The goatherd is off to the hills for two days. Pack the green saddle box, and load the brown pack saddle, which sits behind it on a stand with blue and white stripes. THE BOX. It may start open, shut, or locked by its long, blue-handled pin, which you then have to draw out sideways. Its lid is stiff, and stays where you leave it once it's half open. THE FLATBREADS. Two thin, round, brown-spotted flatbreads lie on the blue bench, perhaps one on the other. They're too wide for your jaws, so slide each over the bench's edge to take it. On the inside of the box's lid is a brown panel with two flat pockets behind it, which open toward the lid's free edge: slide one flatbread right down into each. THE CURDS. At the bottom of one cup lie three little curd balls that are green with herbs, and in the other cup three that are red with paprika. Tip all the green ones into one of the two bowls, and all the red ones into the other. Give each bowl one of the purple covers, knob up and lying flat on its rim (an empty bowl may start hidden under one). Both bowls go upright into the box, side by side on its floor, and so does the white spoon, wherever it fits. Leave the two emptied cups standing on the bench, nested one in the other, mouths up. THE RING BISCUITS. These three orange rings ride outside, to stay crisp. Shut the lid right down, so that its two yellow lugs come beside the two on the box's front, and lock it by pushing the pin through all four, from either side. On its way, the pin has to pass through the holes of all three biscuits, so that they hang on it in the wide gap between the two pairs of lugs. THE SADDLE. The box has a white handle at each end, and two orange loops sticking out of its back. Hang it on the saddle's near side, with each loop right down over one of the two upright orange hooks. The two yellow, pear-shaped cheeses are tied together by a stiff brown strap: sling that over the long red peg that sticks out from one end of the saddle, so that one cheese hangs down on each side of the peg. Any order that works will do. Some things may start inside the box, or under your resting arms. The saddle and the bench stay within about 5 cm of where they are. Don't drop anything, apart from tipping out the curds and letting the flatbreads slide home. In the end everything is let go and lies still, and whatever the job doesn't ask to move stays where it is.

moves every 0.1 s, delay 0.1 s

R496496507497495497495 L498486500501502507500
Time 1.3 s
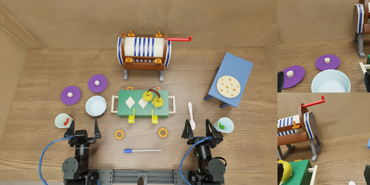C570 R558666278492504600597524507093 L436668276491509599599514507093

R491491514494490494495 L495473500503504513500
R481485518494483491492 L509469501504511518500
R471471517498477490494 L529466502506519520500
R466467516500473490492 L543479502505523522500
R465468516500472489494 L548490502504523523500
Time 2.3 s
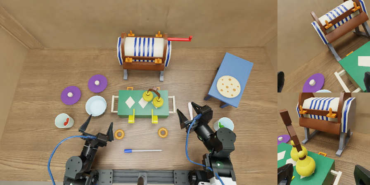C570 R543658291451525583587510548069 L458663276528505596581553474093

R463468514503470490494 L537490504508511525500
R464469514504470490491 L537490505509511525500
R465470513504471491494 L538486505511512524500
R465470513505472491493 L537489505511513523500
R466473514505473492495 L536493505510513523500
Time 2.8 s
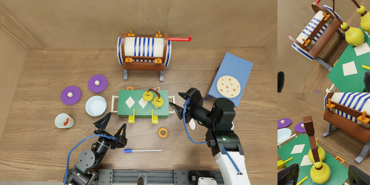C570 R531652298430540559567507574056 L475665277545511589554576464093

R467483513505479494500 L536496505510514522500
R468492512505485497500 L536497504511515521500
R478496506503491499500 L536501503511516521500
R488494504502495500500 L537504502510518520500
R494490504503497500500 L537507502510519520500
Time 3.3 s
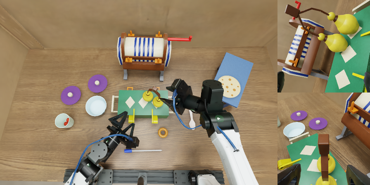C570 R521651301422545543550504586053 L487671279555521581523589462093

R495489504503498501500 L537509501510519519500
R495491503503498501500 L538512501511520519500
R495492503502498501500 L537512501511520518500
R496493503 L528503501510515512500
R497495502 L525501501509513510500
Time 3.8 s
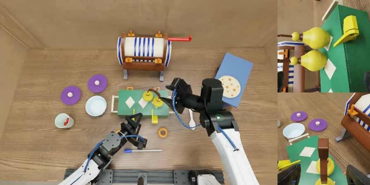C570 R520649302422544543549502587053 L498683279564534569489593464093

R498498500 L525499503508512508500
L525501504507512508500
L522497503507510506500
L520494505506508503500
L519492507506506501500
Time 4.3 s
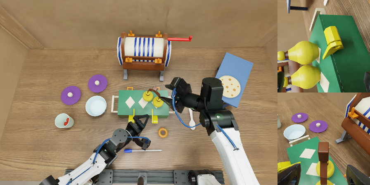C570 R520648302421544543548502588053 L503689280567540563473592470093

L517493508505505500500
L516493507504505500500
L516493507503504500500
L516492507503504499500
L516492506503504499500
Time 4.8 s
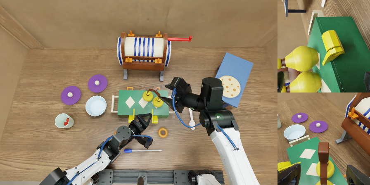C570 R520648302421543543548502588053 L506690282567541562470591472093

L513492505503504499500
L512490504504503498500
L511489503504503498500
L510490502503503498500
L510490502503503498500
